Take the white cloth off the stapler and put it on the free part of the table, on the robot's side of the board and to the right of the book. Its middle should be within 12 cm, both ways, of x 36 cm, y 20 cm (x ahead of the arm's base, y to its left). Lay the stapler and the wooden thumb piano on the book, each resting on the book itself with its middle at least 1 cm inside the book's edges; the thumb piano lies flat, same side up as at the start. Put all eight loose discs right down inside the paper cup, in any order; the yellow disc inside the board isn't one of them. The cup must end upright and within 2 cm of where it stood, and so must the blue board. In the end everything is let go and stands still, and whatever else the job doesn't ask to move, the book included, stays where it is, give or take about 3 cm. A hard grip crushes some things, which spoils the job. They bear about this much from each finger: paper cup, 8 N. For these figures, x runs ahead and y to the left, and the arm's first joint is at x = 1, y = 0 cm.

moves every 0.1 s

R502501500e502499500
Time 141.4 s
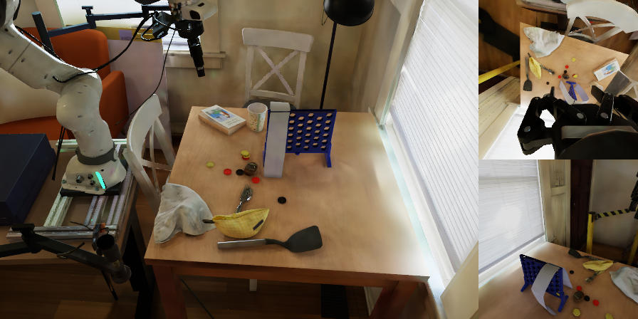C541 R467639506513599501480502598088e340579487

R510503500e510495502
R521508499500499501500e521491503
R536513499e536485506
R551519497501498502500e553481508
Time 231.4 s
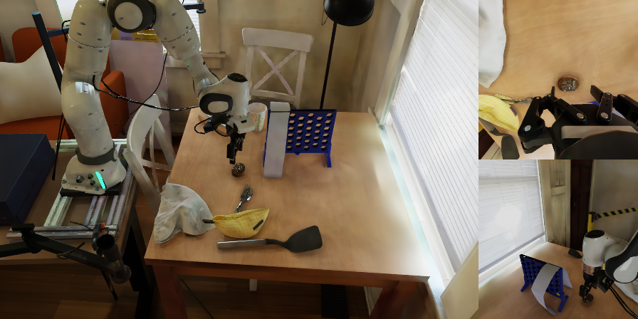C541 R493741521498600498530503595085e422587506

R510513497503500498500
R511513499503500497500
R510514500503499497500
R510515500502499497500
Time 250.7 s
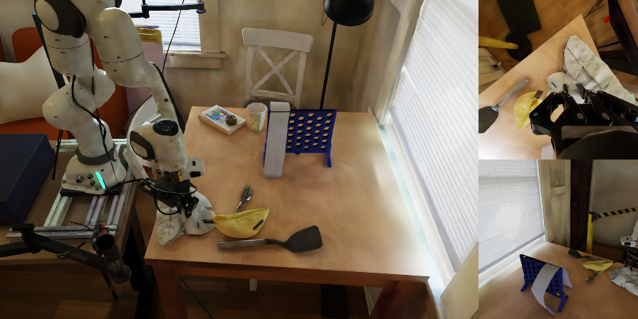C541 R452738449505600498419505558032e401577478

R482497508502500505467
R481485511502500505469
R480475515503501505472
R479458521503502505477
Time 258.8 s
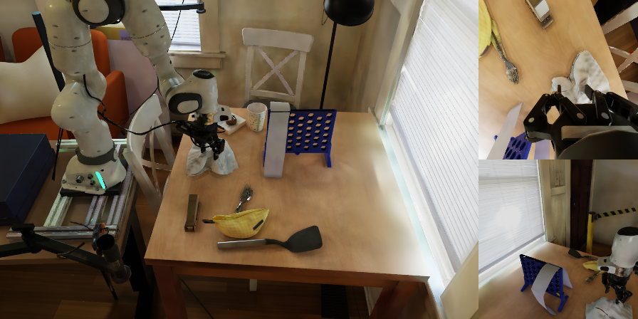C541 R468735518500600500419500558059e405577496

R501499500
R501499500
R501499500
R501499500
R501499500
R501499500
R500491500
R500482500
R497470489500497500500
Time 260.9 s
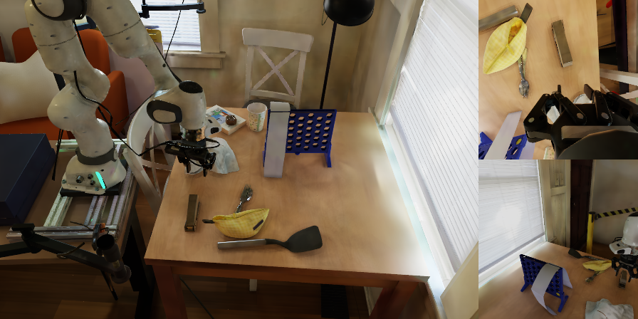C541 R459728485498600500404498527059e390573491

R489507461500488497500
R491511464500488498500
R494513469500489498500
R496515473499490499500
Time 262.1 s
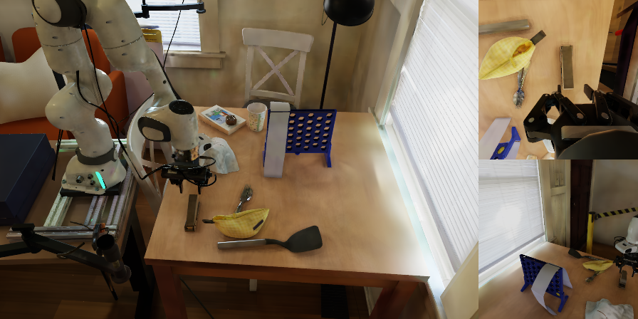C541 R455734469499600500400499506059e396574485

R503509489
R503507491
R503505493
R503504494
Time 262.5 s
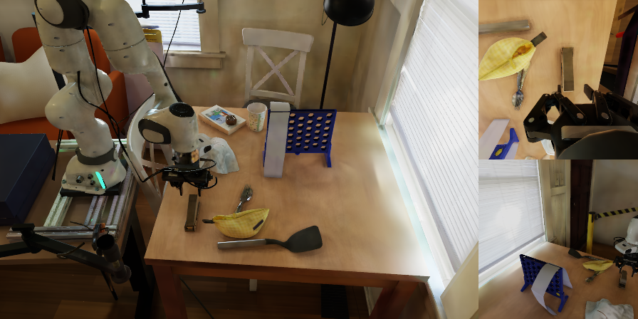C541 R455735468499600500400499504059e398575484

R503504494
R502504495
R502503497
R501502499
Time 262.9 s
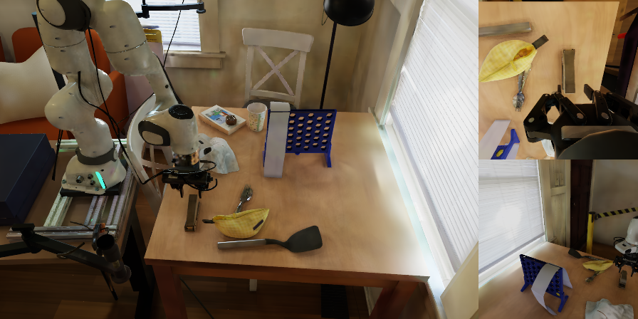C541 R456736467499600500400499505059e399575484

hold
hold
hold
hold
R501506494
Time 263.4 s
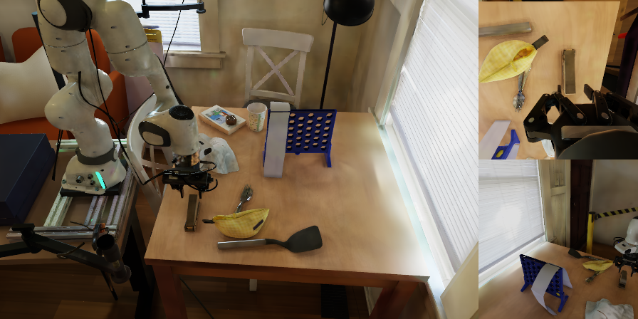C541 R456737466500600500400500505059e400576483

R502514488500498500500
R501522484
R500528483
R500531485
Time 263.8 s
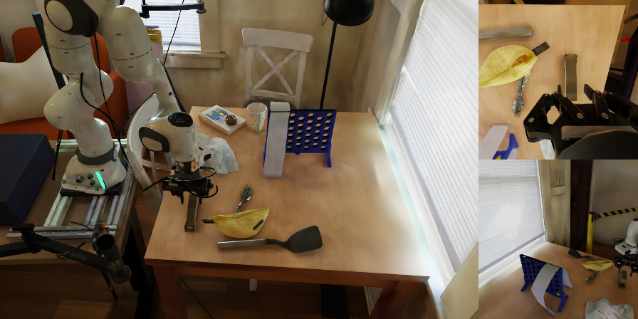C541 R456741462500600500400500503059e406578481

R501532486
R502529492
R502527496
R501520501
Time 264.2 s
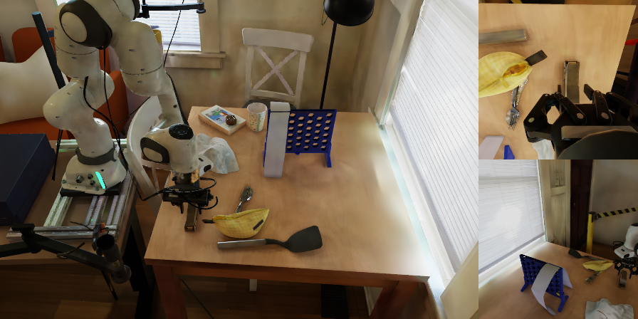C541 R456749459500600500400500503059e414583476

R500515504
R500508504
R501504504
R502501503
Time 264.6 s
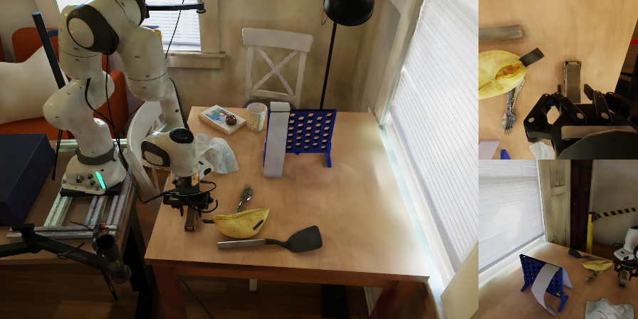C541 R455752459499600500400499503059e417585475

R502500503
R501500503500500499460
R501500503500500499460
R500500503500500500460
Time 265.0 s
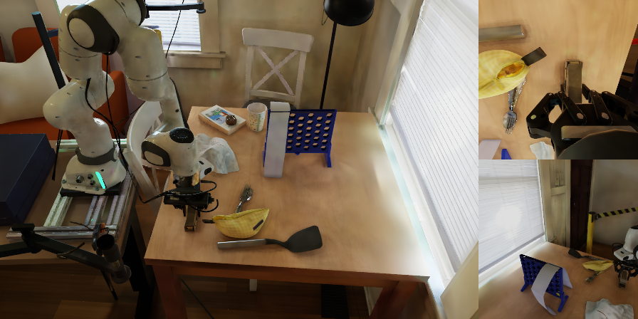C541 R456752459500600500400500503047e418585475

R499500502500500500465
R498500502500501500474
R498500502500501500480
R498500501500501500480
R498500501500500500480
R498500501
R498500501
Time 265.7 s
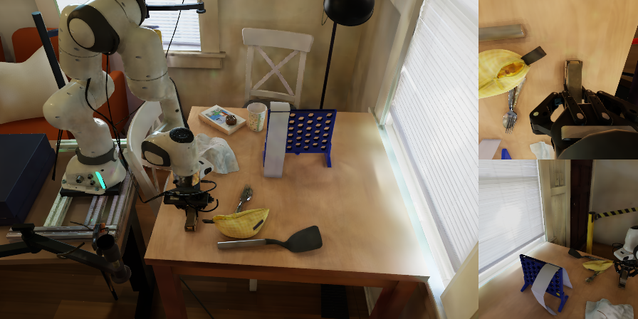C541 R456752459500600500400500503031e418585475

R499500501
hold
R499489501
R499478502
R500459509500501501490
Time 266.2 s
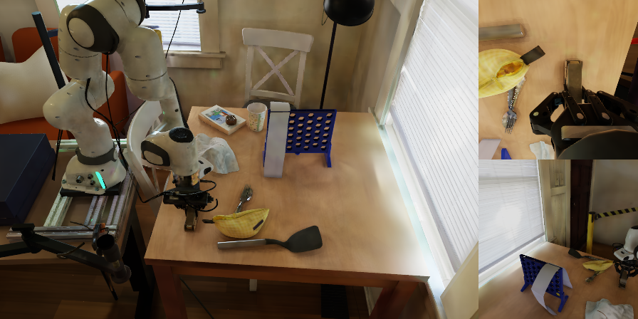C541 R456751460500600500400500503031e416584476

R502440515500502500490
R505431530499505500490
R506429544499507499490
R504435555498508500490
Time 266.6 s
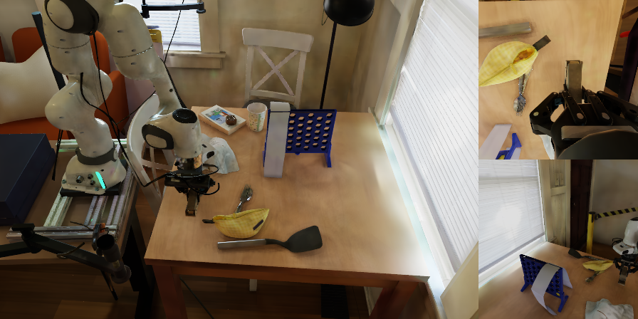C541 R458737468499600500400499508031e402577484

R502441559498509500490
R502452556498509500490
R502461550498508500490
R503469543498508500490
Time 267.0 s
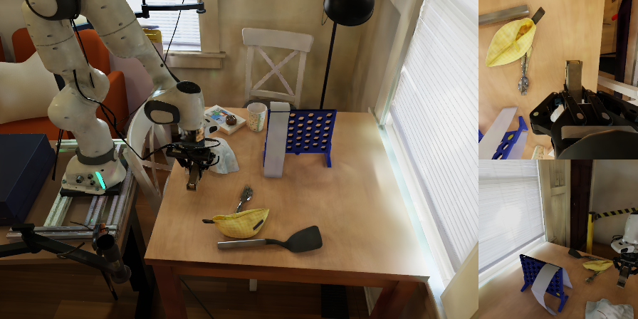C541 R459726485498600499401498515031e387572491

R504475543498508500490
R505479545498508500490
R506482546499508500490
R508485548499508501490
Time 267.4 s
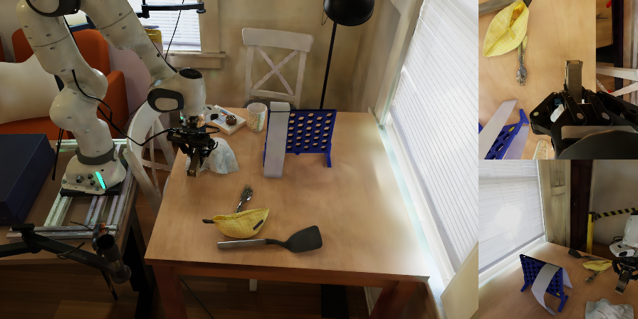C541 R459723498498600498402498522031e383572494

R510486548499508501490
R511488548499508501490
R512490549499508501490
R512493551500508501490
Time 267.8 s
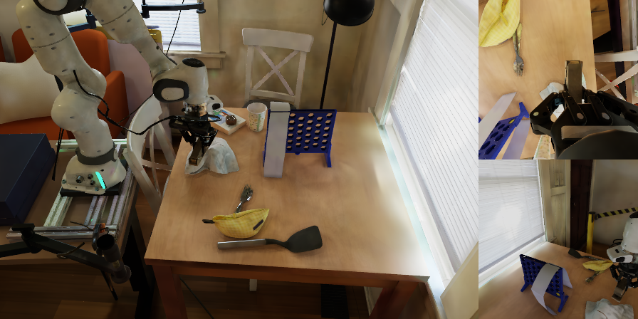C541 R460721511498600497404499528031e383572496

R512495550500508502490
R513496552500508502490
R513496553500508503490
R513497552499507502490
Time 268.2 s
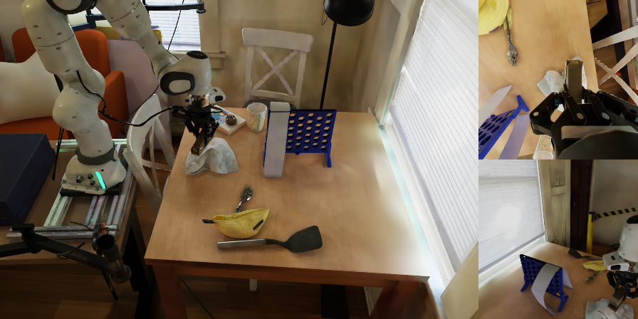C541 R462721523498600497406499534031e386572498

R513497552499507502490
R513497551498507502490
R514497549498507502490
R515497549497507502490
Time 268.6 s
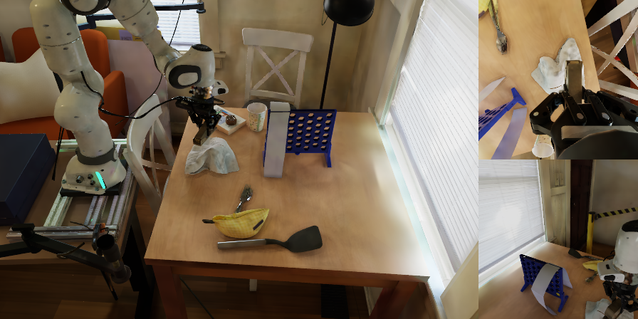C541 R463721538496600498408498540031e392574501

R515497550497507502490
R515497549497507502490
R515498550497507502490
R515498550497507501490
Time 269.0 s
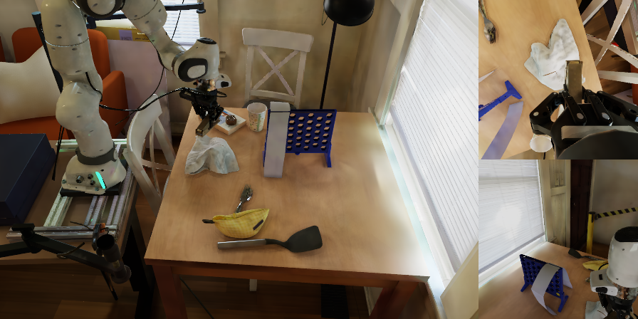C541 R465722552495600498411496546031e399576503

R515499548497506501490
R515499549497506501490
R515500549496507501490
R515500548496507501490
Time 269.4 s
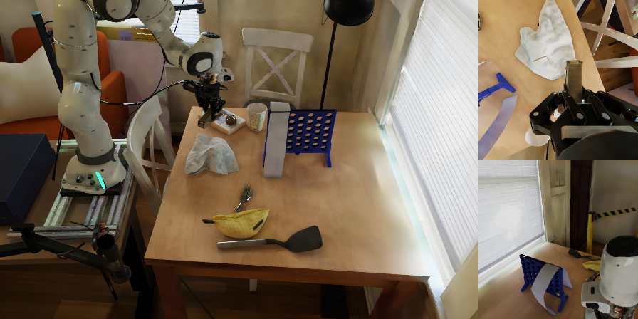C541 R466722568493600498415495552031e407580507

R515501548496507501490
R516502549496507501490
R517503547496507500490
R518504547496507500490
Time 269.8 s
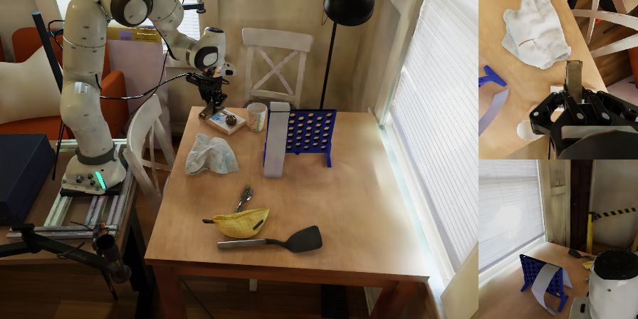C541 R467723583491600498418494557031e414584512

R518505547495507500490
R518505545495506500490
R519507546495507499490
R519509546495507499490
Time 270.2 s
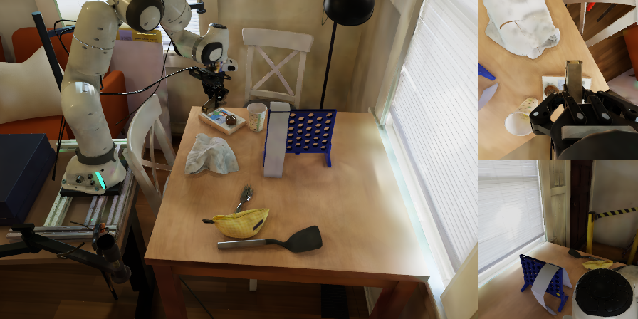C541 R469725597490599498422493562031e420591519

R519510543495507499490
R518519537495506499490
R518525531494505499490
R516522520494504498490
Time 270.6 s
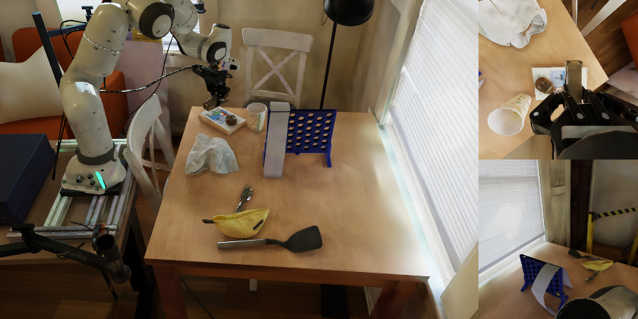C541 R470730608488599498426492566031e425598525

R515524512495502498490
R514522506495501497490
R514520502495501497490
R514514502496501496490
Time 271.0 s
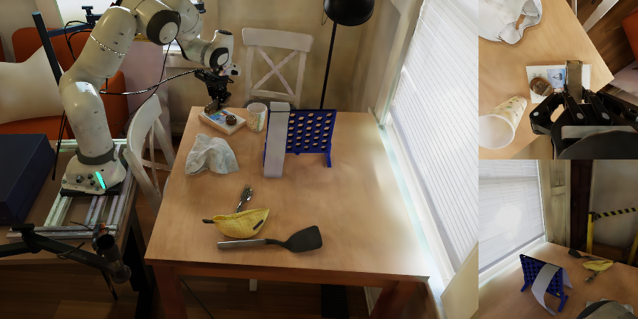C541 R470737610487599497426492567031e428603529

R513512502497501496490
R513510502497500496490
R513509501497500496490
R512507501497500496490
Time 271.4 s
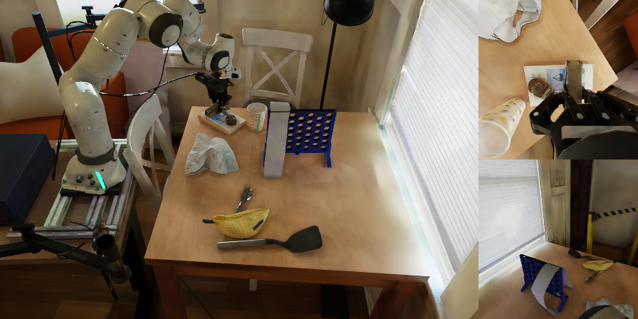C541 R471741610486599496427492567031e430606530

R512507502497500496490
R512507502497500495490
R512508501497500495490
R512508501497500495490
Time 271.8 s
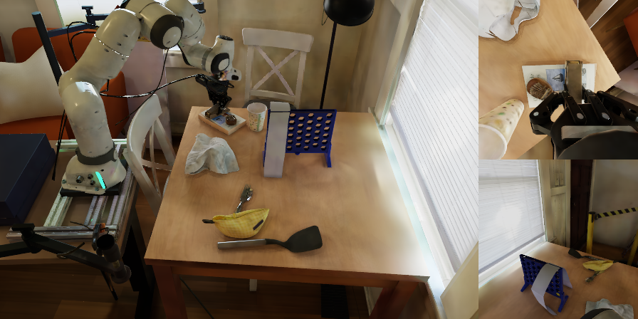C541 R471743611487599496426492567031e430607531

R512505501497500496490
R512502501497500496490
R513500501497501496490
R512500500497500496490
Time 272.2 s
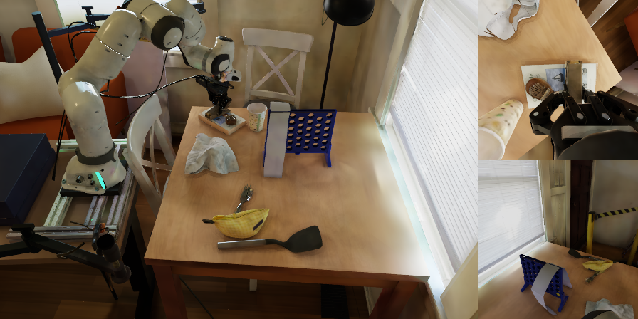C541 R471744611487599496426493567031e430608532

R512500500497500496490
R509500500497500496490
R505500500498500498490
R502500499
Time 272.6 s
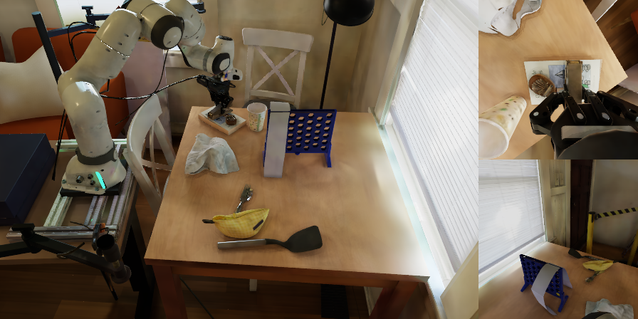C541 R474744611491599495426496567031e430609533

R500500498
R500500497
R500500497
R499499498
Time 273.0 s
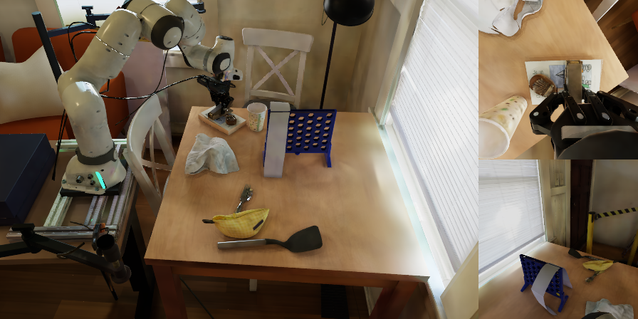C541 R474744611490599494426497568031e430609533

hold
hold
R499499500500500500518
R499499500500500500518
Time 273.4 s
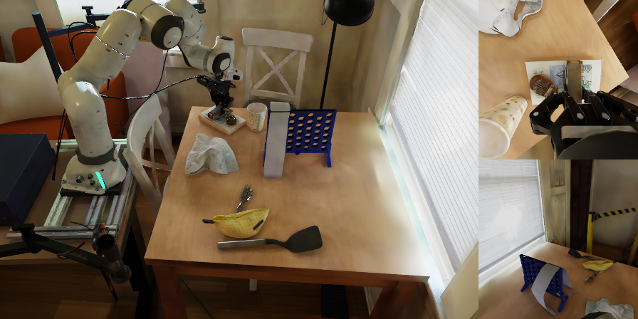C541 R474744611490599494426497568031e430609533

R499499500500500500518
R499499500500500500511
hold
hold
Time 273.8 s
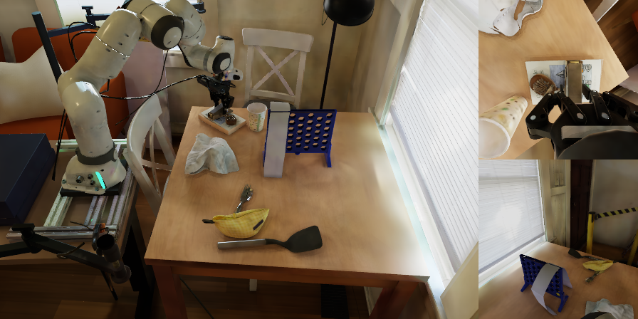C541 R474744611490599494426497568049e430608533

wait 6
R500491499
R501483500
R502471500
R503461501
R501450496
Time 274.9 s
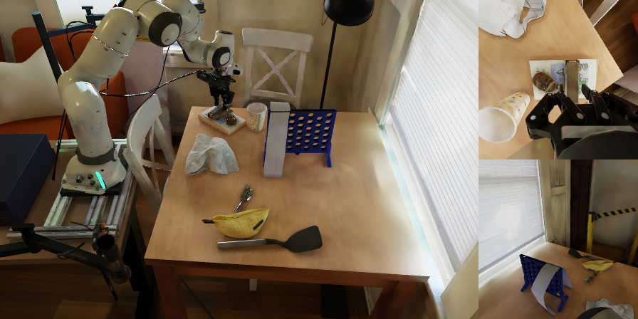C541 R475737611492599493426499567049e428605532

R498442492
R487447478
R477454464502501502500
R475470464502500503500
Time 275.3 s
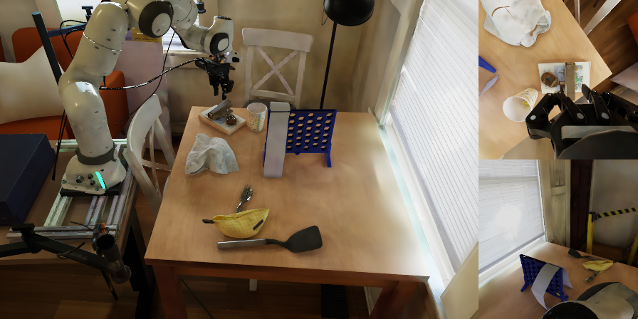C541 R475724609493599493427500568049e423597527

R478482469502499503500
R483490479502498502500
R486494486503498502500
R488495491504498502500
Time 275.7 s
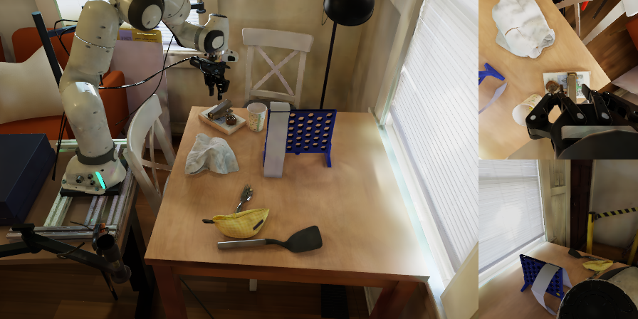C541 R470719601492599491427501569049e418591523

R491495494504498502500
R494496497505498502500
R496497499505499502500
R497498501505499502500
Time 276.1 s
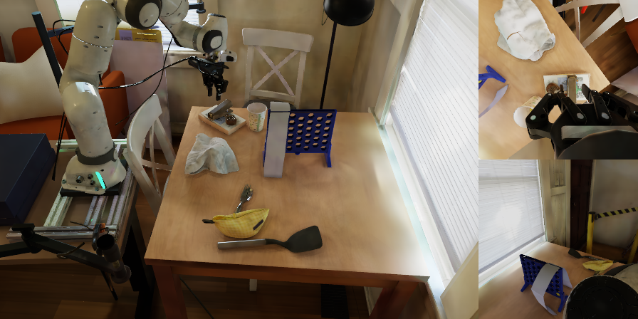C541 R469718599492599490427501569049e417589521

R498498502505499502500
R498498503505498502500
R498498501504498501500
hold
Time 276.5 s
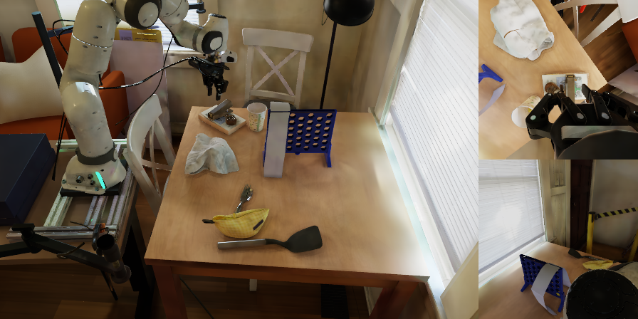C541 R468718599491599493427498568049e417589521

hold
hold
hold
hold
